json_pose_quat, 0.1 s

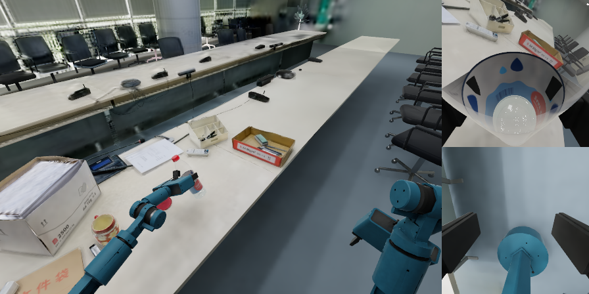R 379 -423 204, 24 0 -97, -68 -72 -17, 72. L 742 141 148, 85 -42 -32, -24 -85 48, 63. Base. Camera 58 1 797, 82 0 -58, 0 -100 0
{"right": {"position": [0.379, -0.423, 0.204], "rotation": [0.045, -0.920, 0.373, -0.114], "gripper": 0.072}, "left": {"position": [0.742, 0.141, 0.148], "rotation": [0.276, 0.812, 0.029, 0.513], "gripper": 0.063}, "base": [0.000, 0.000, 0.000]}

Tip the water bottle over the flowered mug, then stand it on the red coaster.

{"left": {"position": [0.709, 0.178, 0.151], "rotation": [0.346, 0.787, 0.175, 0.480], "gripper": 0.058}}
